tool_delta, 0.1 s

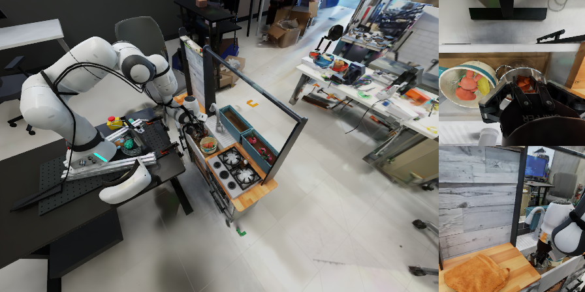R -170 935 801, 3 100 2, -53 0 85, 42. Camera 995, -1 81 59, 100 1 0

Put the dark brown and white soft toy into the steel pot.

R499499499500500500501
